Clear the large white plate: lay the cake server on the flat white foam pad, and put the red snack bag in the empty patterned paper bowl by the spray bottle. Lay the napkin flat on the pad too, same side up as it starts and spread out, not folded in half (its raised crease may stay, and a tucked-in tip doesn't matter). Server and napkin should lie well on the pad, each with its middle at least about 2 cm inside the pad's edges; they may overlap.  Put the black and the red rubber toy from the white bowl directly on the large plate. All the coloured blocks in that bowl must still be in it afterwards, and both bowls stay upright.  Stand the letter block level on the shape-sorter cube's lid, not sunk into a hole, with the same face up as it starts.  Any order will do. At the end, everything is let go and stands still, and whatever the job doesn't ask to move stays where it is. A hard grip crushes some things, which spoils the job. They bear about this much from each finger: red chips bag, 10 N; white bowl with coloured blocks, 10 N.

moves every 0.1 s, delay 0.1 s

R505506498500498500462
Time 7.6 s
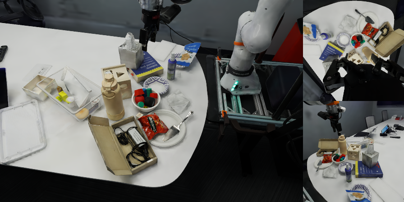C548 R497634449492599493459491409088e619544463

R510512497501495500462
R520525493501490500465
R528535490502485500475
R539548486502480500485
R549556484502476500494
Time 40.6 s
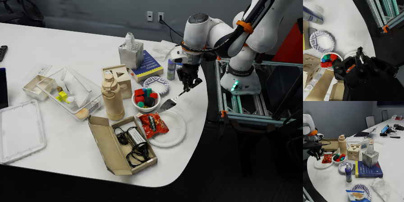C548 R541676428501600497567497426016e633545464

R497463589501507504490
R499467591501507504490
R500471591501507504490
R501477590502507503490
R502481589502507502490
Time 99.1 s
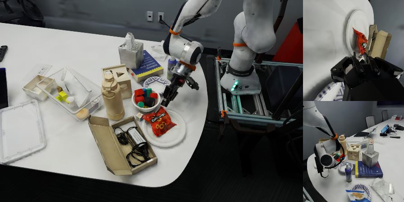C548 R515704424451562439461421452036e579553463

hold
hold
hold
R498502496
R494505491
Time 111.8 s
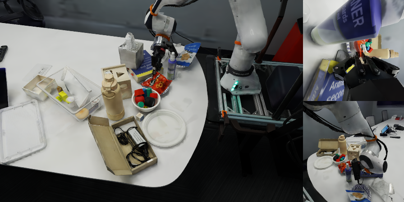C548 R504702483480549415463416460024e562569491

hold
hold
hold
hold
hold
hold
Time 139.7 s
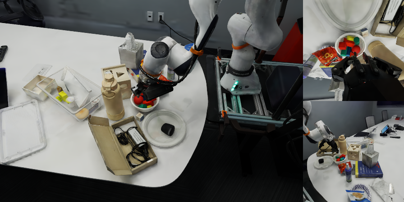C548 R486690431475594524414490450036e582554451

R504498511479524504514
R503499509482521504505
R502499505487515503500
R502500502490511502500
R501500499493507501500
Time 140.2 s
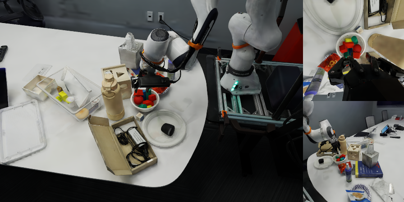C548 R487689435475596510405478477054e584552456

R500500499495505501500
R499500499497503501500
R499500500498502501500
hold
hold
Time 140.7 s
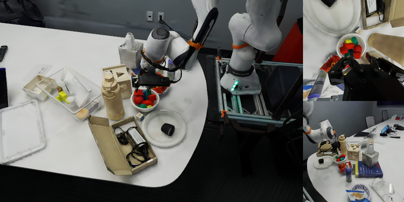C548 R487689435475597508404477482054e585551457

hold
hold
hold
hold
hold
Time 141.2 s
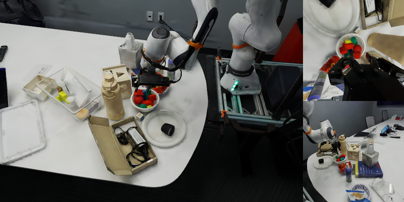C548 R487689435474596507404476483054e584551457

hold
R498506500
R497512501
R494522503
R492532504500500499500
R490536504
R488537503
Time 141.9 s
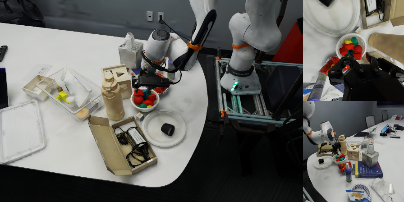C548 R487693436474597506404476485054e582552456

R487532502
R485527501
R486522500
R487518499
R489514499
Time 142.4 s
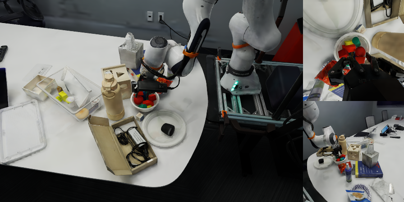C548 R486701437475597506404476486054e576556453

R490510499
R491508500
R491507500
R492507500
R492507500
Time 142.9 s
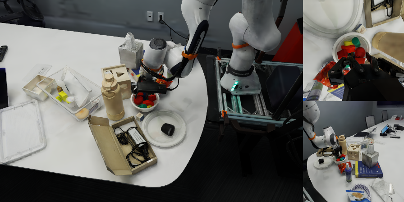C548 R485703436475597506404476485054e574558452

R493507500
R495505500
R497503500
hold
hold
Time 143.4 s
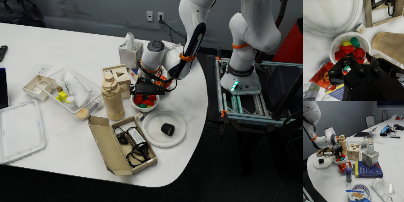C548 R483705436475597506404477484054e572559451

hold
R501498500
R501498500
R501498500
R501498500
R501498500
R501498500
R501498500
R501498500
R501498500
R501498500
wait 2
R502500501
R502501501
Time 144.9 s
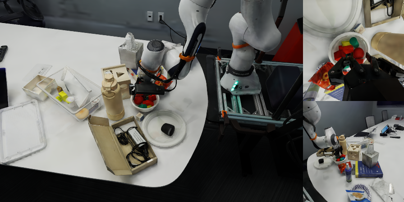C548 R483704436475597506404476484054e572559451

R503501501
R504502502
R505504503
R503505503
R501506502
R498506502
R497507501
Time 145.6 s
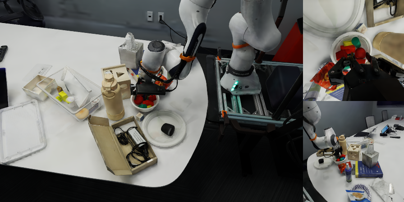C548 R484705437476597506404477484054e572559451

R497507501
R497506501
R497506501
R496506501
R496506501
R497506501
R497505501
R497503501
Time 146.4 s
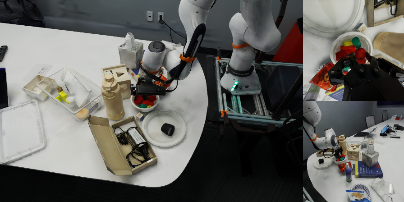C548 R484706437475597506404476484054e572560451

R498503501
R498502501
R499502501
hold
hold
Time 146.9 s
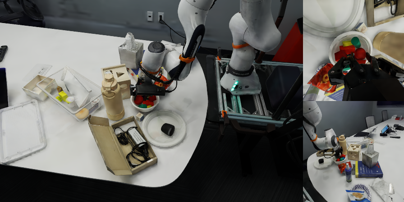C548 R483707437475597506404476484054e571560451

hold
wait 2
R501500500500500500491
R501500500500500500491
R502500500500500499494
R504502501
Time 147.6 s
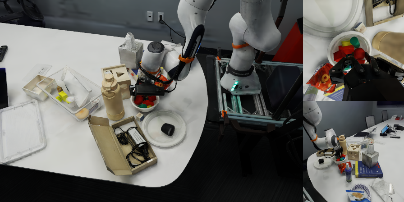C548 R482706437474596506404476484047e571560451

R504502500
R504501500
R504501500
R504501500
R504501500
R504501500
R504501500
R504501500
R505497497
R506493493
R508486487
R509478481
R510466475
R510454472
R509447474498502502500
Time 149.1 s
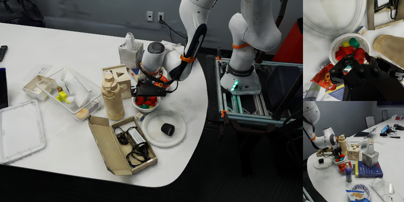C548 R485704433477597507404479481047e573559451

R509445478498502502500
R508451484498503502500
R508458488497503502500
R506466491497503502500
R506472492497503502500
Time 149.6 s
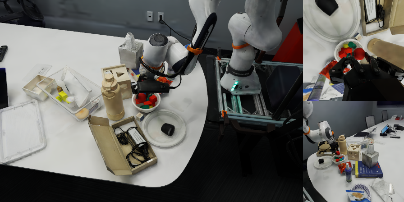C548 R487691427477597507404479480047e582553453

R504479493498503502500
R503483494498503502500
R502485494498503502500
R501486495498503502500
R500486495498503503500
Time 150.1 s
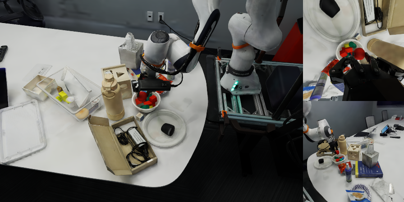C548 R488689427477597507404479481047e585552454

R500486494498503503500
R500487495498502502500
R501490497
R501495500
hold
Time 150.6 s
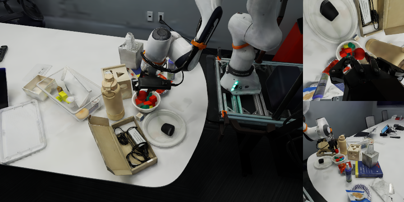C548 R488685425476597506404477484047e587550455

R500502501
R499503501
R498502501
R498502501
R497502501
R497502501
R498502501
R498502500
R498502500
R498502499
R498501499
